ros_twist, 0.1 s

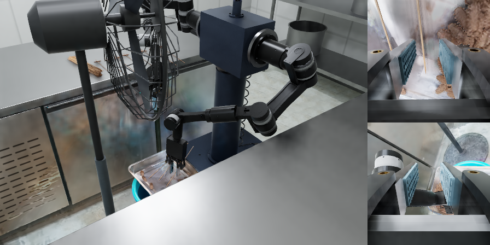R 417 -30 741, 40 68 -61, 31 -73 -61, 28. L 381 58 382, 6 -3 -100, -41 91 -6, 29. Camera 1024 1099 1522, -46 -69 -56, -83 56 0

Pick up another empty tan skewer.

right_twist: {linear: {x: 0.000, y: 0.000, z: 0.000}, angular: {x: 0.00, y: 0.00, z: 0.00}}
right_gripper: {position: 0.029}
left_twist: {linear: {x: -0.038, y: -0.047, z: 0.003}, angular: {x: -0.10, y: -0.01, z: 0.19}}
left_gripper: {position: 0.030}
